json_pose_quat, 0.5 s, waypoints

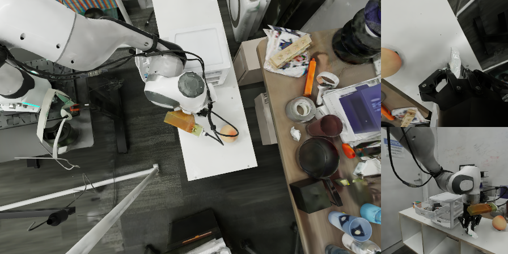R 657 -192 14, 0 1 -100, -83 56 0, 33. Camera 627 -370 860, 2 13 -99, 99 -15 0
{"arm": {"position": [0.657, -0.192, 0.014], "rotation": [0.001, -0.471, 0.882, 0.002], "gripper": 0.033}}

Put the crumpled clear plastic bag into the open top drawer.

{"arm": {"position": [0.652, -0.191, 0.013], "rotation": [-0.001, -0.471, 0.882, 0.003], "gripper": 0.000}}
